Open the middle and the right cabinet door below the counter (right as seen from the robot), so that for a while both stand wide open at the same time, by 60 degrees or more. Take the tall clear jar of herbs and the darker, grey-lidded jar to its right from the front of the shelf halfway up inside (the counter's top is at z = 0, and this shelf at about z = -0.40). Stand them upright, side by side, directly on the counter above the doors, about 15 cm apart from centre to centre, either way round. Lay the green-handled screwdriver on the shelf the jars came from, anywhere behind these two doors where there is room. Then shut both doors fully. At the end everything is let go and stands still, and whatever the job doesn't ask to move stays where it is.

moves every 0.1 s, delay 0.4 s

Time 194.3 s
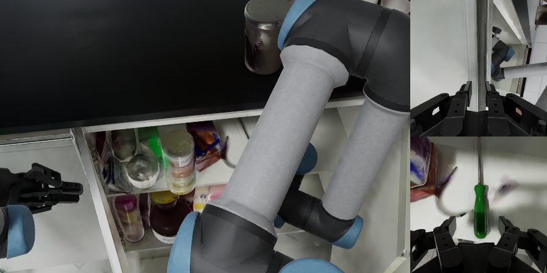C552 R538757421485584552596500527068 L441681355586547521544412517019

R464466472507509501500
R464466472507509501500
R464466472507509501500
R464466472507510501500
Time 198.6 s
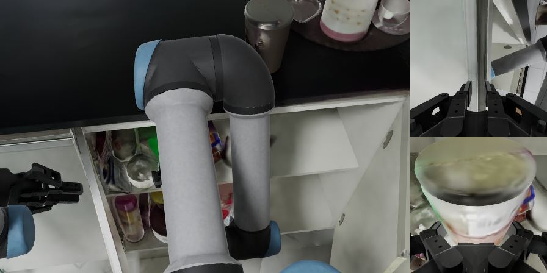C552 R484747412487561578599500517084 L441681355586547521544412517019

R500499500500500500460
R500492500
R500485500
R505479492500505500490
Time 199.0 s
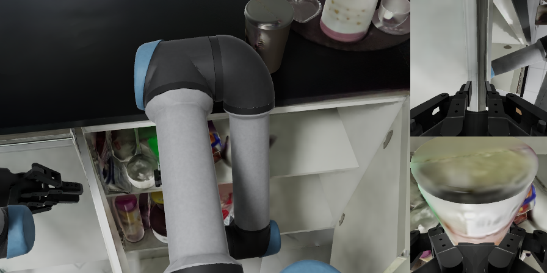C552 R484747412487561578599500517071 L441681355586547521544412517019

R509479484500509500490
R515474471500515500490
R517469465500517500490
R518461462501520500490
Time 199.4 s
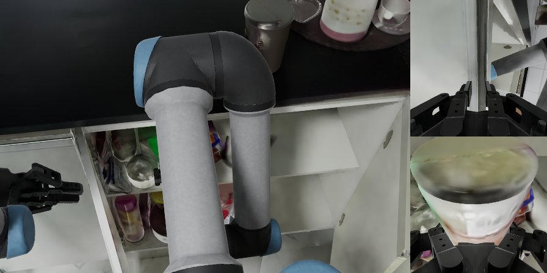C552 R484745412487562578599500516071 L441681355586547521544412517019

R517458463501520500490
R515452465501521500490
R513450466500520500490
R510446471501519500490
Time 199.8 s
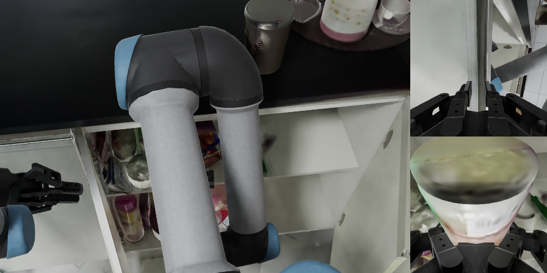C552 R489736401502562578600500498071 L441681355586547521544412517019

R509445473501517501490
R506442483501511501490
R504440490501505501490
R501438498
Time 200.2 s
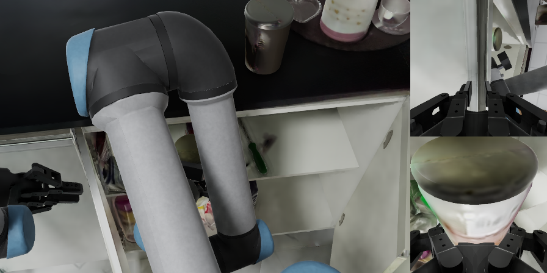C552 R494719388522562575596499472071 L441681355586547521544412517019

R500437500501499500490
R500436502
R501437501500498500490
R501437501
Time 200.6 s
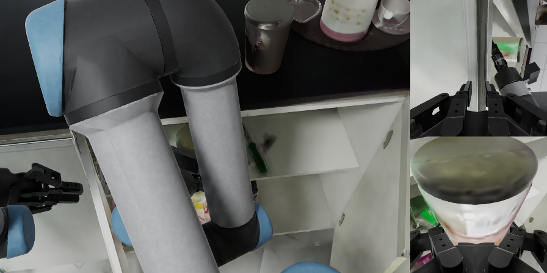C552 R496699382531562572592500461071 L441681355586547521544412517019

R501437501500498500490
R500437502
R500437502501498501490
R500436502
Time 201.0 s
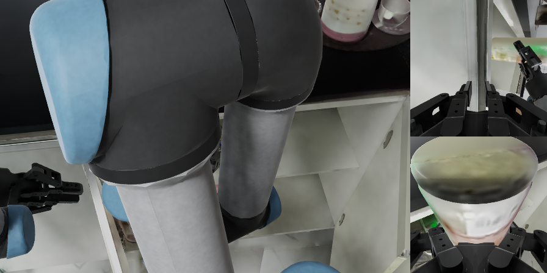C552 R496676382530562573593499462071 L441681355586547521544412517019

R501437502501498501490
R501459502
R500481501
R500498501
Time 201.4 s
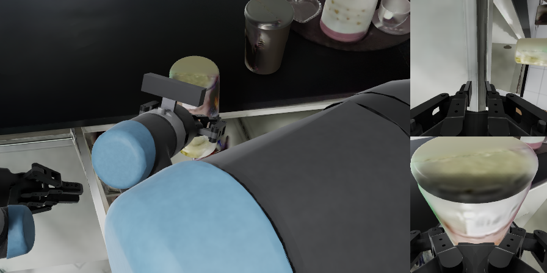C552 R496654383528562573593499464071 L441681355586547521544412517019

hold
hold
hold
hold
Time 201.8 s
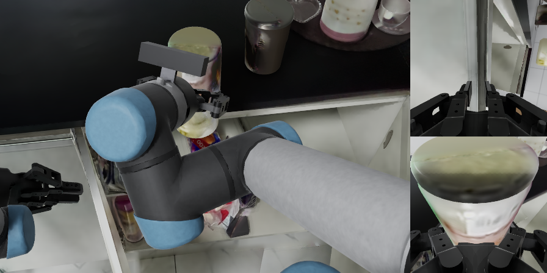C552 R497641383527562574594500465071 L441681355586547521544412517019

hold
R498499509
R493499531500498500490
R489501561499495500490
R490505585499493500490
R495511593500493500490
R500514583500494500490
R503513557500496499490
R502507527
